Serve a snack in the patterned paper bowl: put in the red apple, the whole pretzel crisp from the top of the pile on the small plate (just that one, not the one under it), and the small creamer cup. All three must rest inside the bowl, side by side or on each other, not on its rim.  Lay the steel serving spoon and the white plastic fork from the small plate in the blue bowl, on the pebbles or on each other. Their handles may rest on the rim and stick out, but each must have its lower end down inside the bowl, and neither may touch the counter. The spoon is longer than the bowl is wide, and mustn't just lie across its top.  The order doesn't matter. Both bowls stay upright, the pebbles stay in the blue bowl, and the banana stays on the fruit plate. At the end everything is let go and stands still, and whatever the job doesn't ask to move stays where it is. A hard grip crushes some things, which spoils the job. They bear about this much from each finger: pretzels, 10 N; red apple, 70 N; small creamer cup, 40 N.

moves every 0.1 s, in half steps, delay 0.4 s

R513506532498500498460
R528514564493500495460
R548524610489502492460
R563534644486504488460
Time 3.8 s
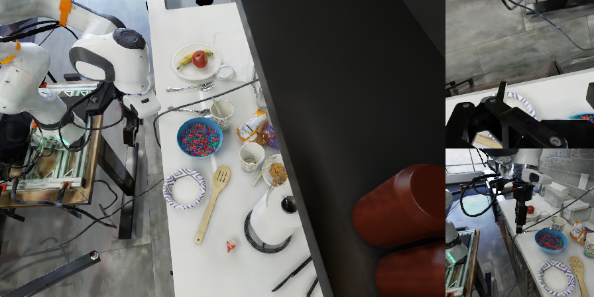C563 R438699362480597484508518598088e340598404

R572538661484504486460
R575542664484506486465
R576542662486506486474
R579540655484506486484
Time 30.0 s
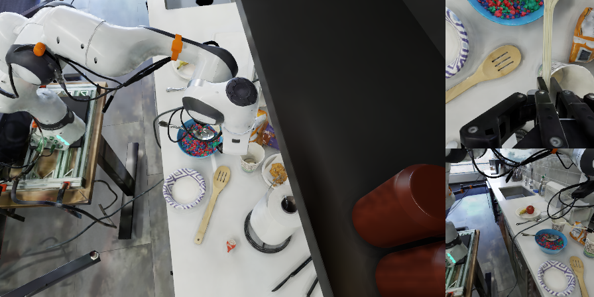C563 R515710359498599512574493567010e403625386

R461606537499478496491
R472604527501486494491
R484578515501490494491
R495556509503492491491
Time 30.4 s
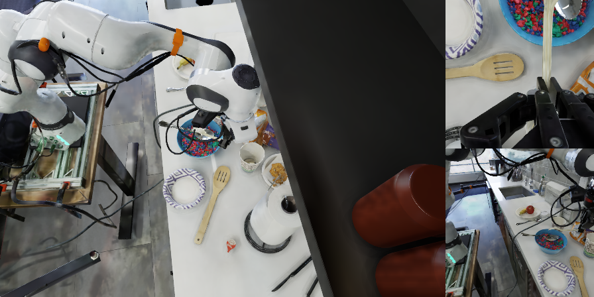C563 R509716366489599505544501590010e402624389

R507540505503492491491
R513534504503492491491
R514526502501492492491
R516520501501492492491
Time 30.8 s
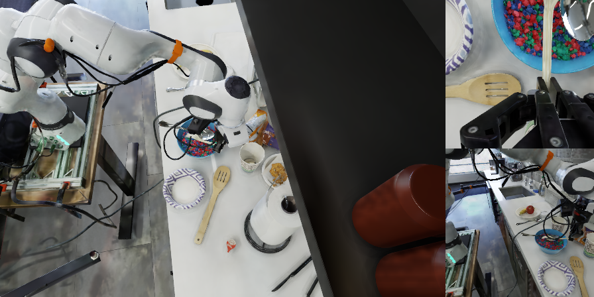C563 R504731369487599504540502592010e402623390

R518516501501492492491
R518512501503492491491
R518512501503494493514
R514510502503494495514
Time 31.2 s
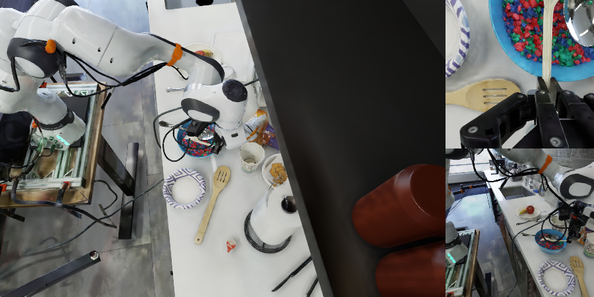C563 R503734370487599504540502592010e402623390

R511508502503496495514
R507504503
R505502503
R500498502
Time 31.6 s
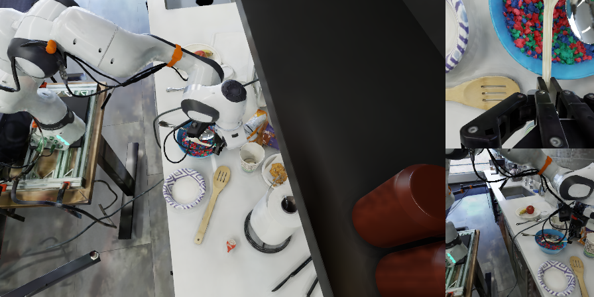C563 R504735370489599503538501593014e402624390

hold
hold
hold
hold
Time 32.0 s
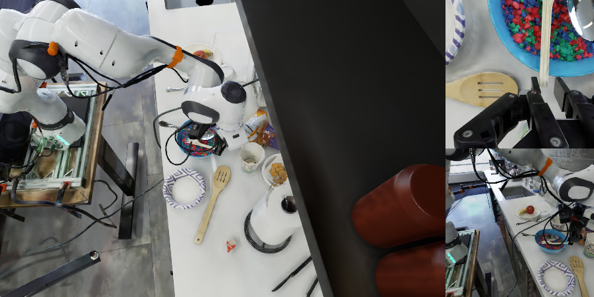C563 R505736370491599503536500593023e402624389

hold
hold
hold
hold
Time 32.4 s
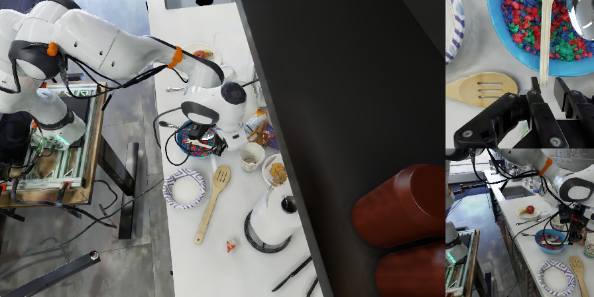C563 R505736370491599504536499593023e402624389

hold
R502468500
R504438497
R510390496
R510350496
R519364493502538498524
R527394492503574491524
R534438486504610487520
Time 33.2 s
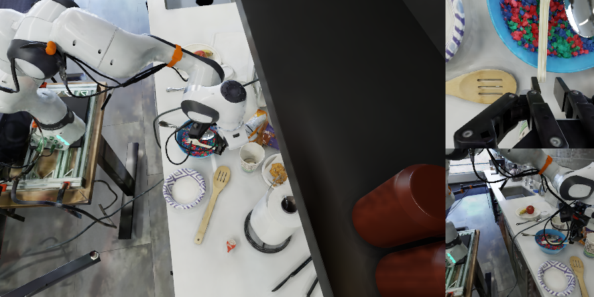C563 R506733370492600504536499593023e401623389

R540466484506628487511
R553484479505640483500
R562490480505644481500
R570500479507646483500
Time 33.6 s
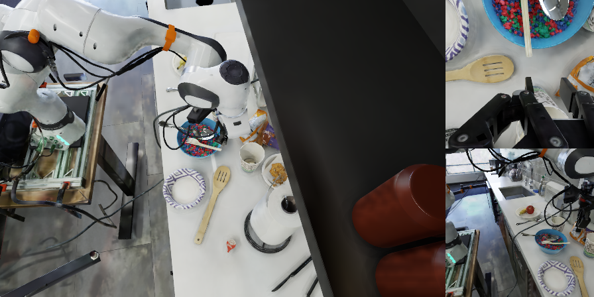C563 R510713369498600507554495584040e398619390

R575508478510646484500
R587522472517646491500
R598536466524646498500
R613546460528640500500
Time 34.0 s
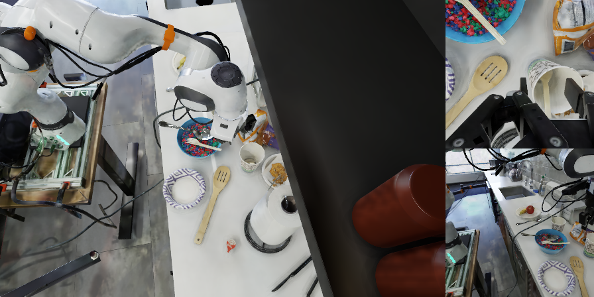C563 R519710365513599508594485531047e398619391

R627554456529634502500
R617554461525616504500
R608550469521600505500
R590538482517576503500
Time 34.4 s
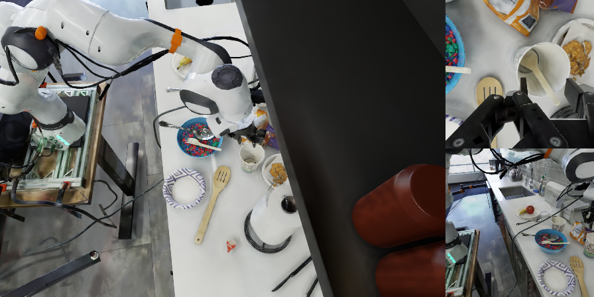C563 R529711361522597504589481458047e402623392

R573528490513560504500
R551518500507538503500
R533510503503522504500
R519506505501512504500
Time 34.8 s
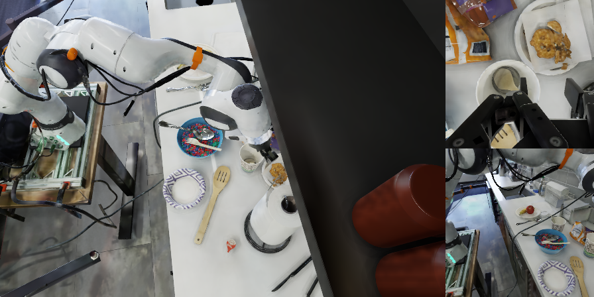C563 R543718354525597504551491414047e413638390

R511502506501508504500
R507502507501506504500
R503502508501504504500
R505502507
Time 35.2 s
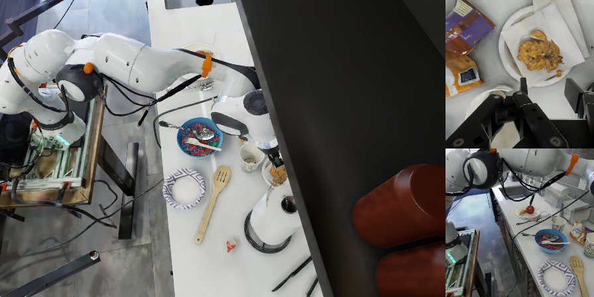C563 R550721353526597503534494406047e419649388

R505498505
R505496505
R503496504
R500496502
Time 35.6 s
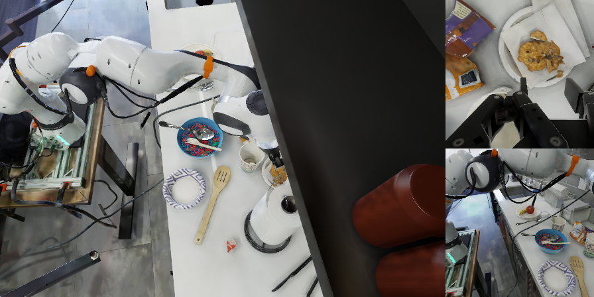C563 R550721353525597504532495405047e420652388

hold
hold
hold
hold
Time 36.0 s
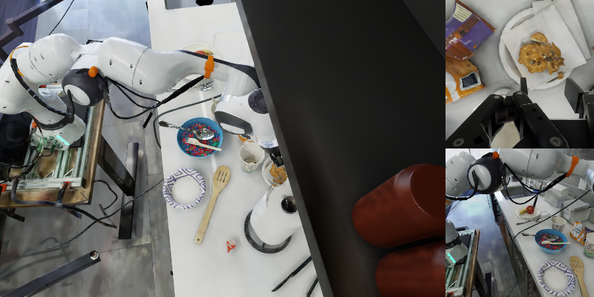C563 R551721354524597503532495405047e420653388

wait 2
R516520510493500497500
R535538517487500494500
R561566527476500488500
R584590529465500483500
R576602522469500483500
R565606512477500483500
R542588495486500488500
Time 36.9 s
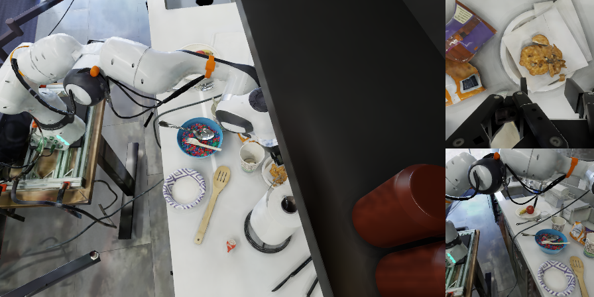C563 R552723355525597502532493405047e421655389

R527566481491500491500
R517542479493500493500
R511530482495500495500
R510522486495500497500
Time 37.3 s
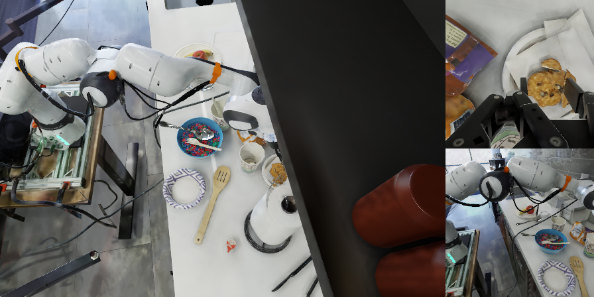C563 R561739361530595491531481407047e424665394

R509518491
R511510490495500497500
R511506490495500495500
R509504491495500497500
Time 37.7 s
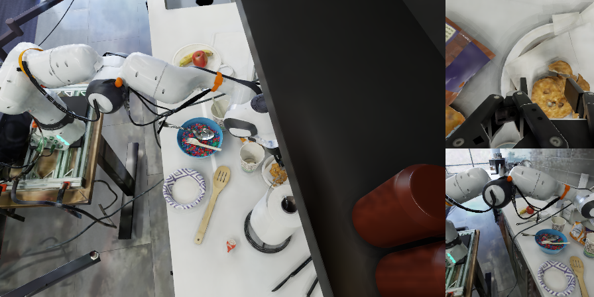C563 R561747360530595490531480407047e425671394

R509504491
R509504491
R509504491
R509504491
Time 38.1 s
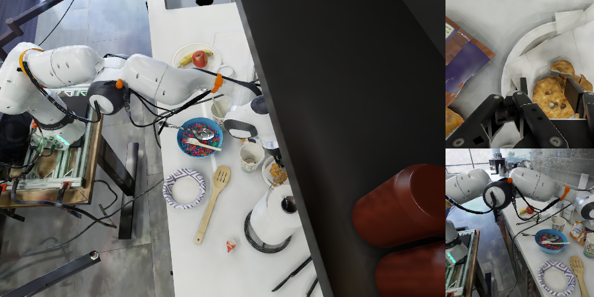C563 R561749360530595490531480407047e425673393

R507504493
R506504497
R502504500
R501504504
R499504504
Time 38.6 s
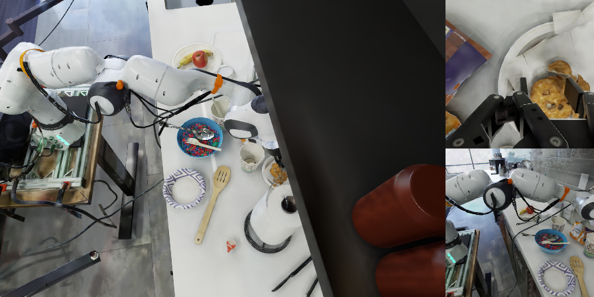C563 R562749359531594488531478408047e425674393

R499502504
R499502504
R499502504
R499502504
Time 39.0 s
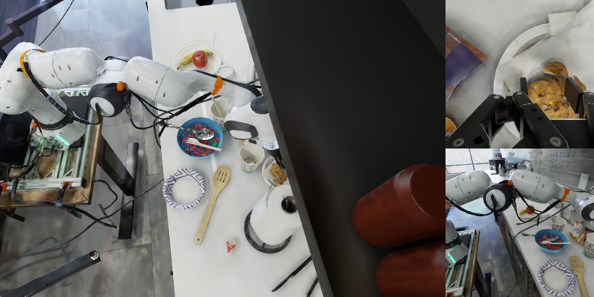C563 R562749358532594487531477408047e425675393

R499502504
R499502504
R499502504
R498502502
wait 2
R502500500502500498500
R506500497501500496500
R507498495503498493500
R509498491503498493500
R510498486503498491500
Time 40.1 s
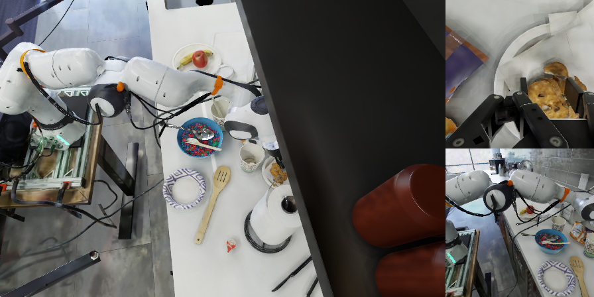C563 R563749359532594488531477408047e425675393

R510498484503496491500
R512496484503496491500
R510496484503494491500
R508496489503494493500
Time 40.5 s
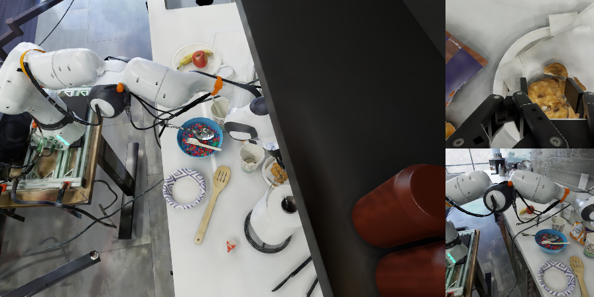C563 R564749359534593489530478407047e425675392

R505494491501494496500
R503494493501496496500
R503494495
R496482499
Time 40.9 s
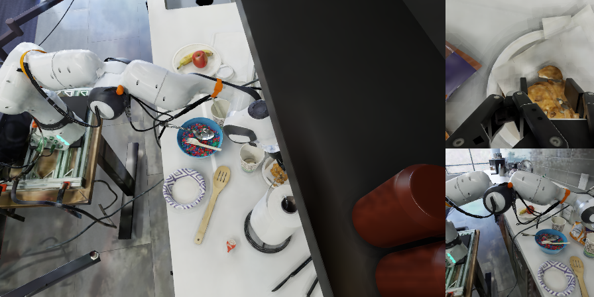C563 R565749358537592489529478407047e425675392

R486472502
R467452499504494510500
R451432498509492519500
R436408494515488528500
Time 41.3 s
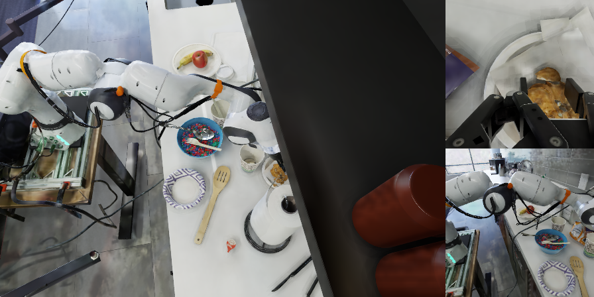C563 R566749357539592490529478407047e425675391

R425392490518486536500
R429384487517490528500
R443382485511492517500e480418487
R458406488505496507500
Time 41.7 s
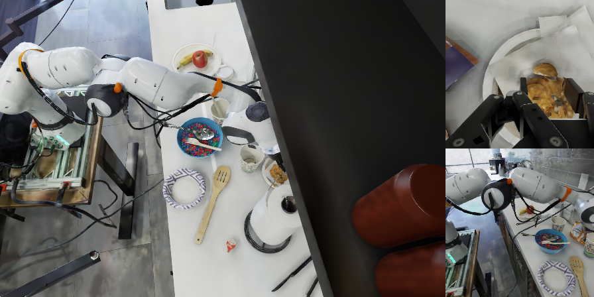C563 R563746356537593492533480408047e425671391

R463426498505496505500
R466454505503498508500
R469472507503498508500
R475482506503500508500
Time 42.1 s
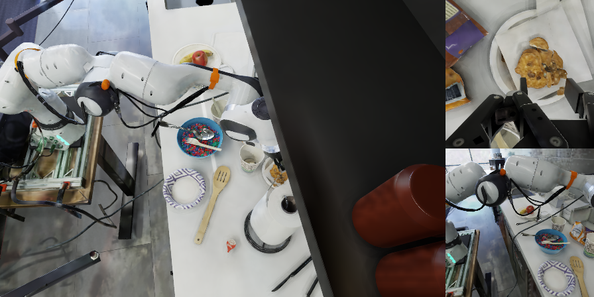C563 R556731353526596499538489408047e423664387

R477486506503500506500
R479484505503500506500
R481482505
R483480505
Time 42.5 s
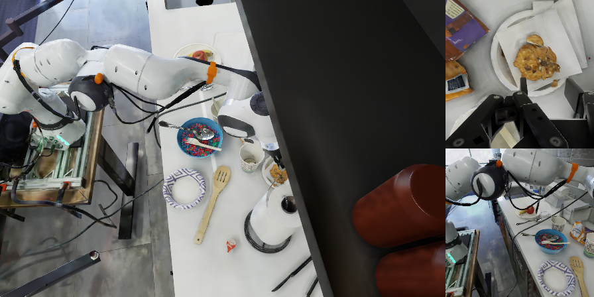C563 R554726353526597500539490409047e422658387

R488484504
R492492501
hold
R500506498
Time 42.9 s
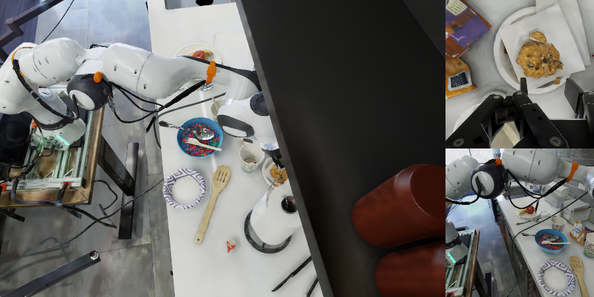C563 R553725353525597501539491409047e421657388

R501506496
R503504495
R505500495
R506500497
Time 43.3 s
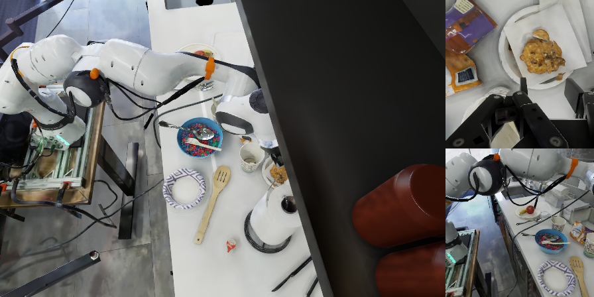C563 R551723354524597502540492409047e421654388

R506500497
R506500499
R506500499
R506500499
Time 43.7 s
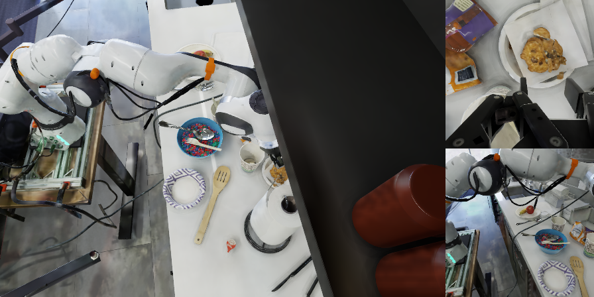C563 R551724354523597502540492409047e421654388

R526520508497490492500
R548540519496478488500
R565572524495472483500
R577598528495470479500
R565606516497480478500
R552602506497490482500
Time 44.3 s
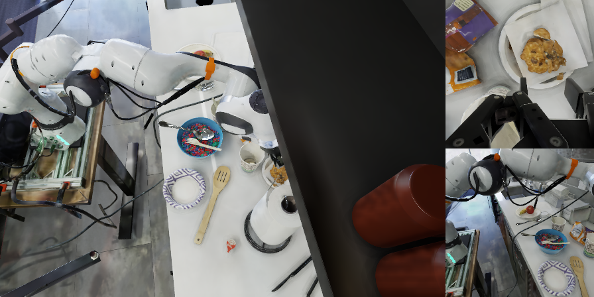C563 R551724354524597502542491410047e421656388

R530578497500496488500e507568491
R516554497501498494500
R512526498503498495500
R514506498503500495500
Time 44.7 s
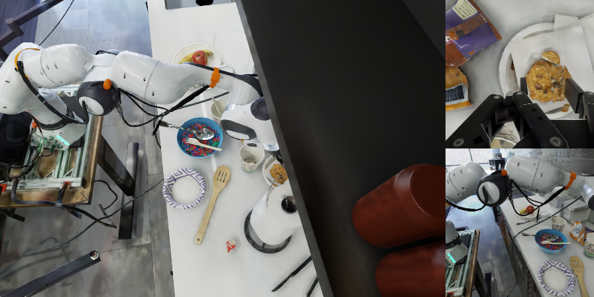C563 R559737358530595503553486416047e424666389

R514498496503500493500
R510498496e499512492
R508500497
R508500497
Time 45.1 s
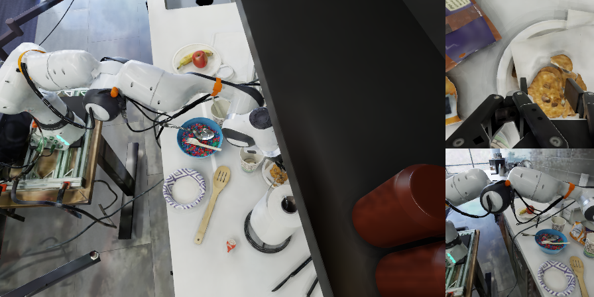C563 R560747358531595502554484417047e424672388

R506500497
R506502499
R504502499
hold
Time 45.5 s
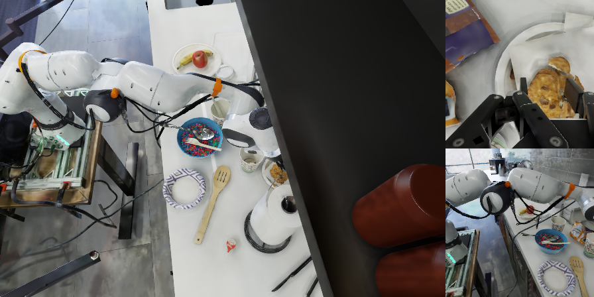C563 R561746358532595502553484417047e424673388

hold
hold
hold
hold
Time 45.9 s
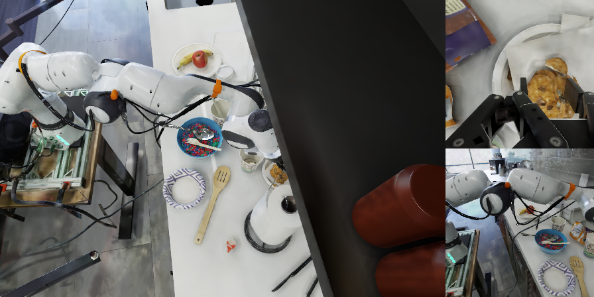C563 R561746358533594503553484417047e424673388

R498508500
R496514501500500502500
R494518501
R494520501
R494516501
R494514501500500502500
R494510501e500506500
